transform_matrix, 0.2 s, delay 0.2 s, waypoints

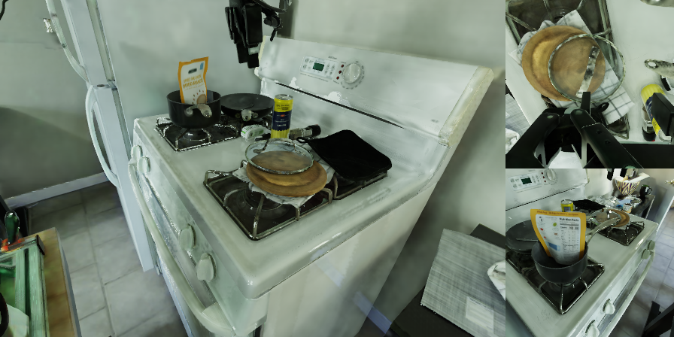R 548 41 262, 17 -7 -98, 31 95 -2, 61. Camera 227 -390 341, 53 66 -53, 79 -61 4
matrix: -0.935 0.311 0.173 0.548 0.303 0.950 -0.073 0.041 -0.187 -0.016 -0.982 0.262; gripper: 0.061

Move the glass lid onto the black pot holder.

matrix: -0.805 0.569 0.167 0.599 0.556 0.823 -0.120 -0.013 -0.206 -0.004 -0.979 0.162; gripper: 0.058
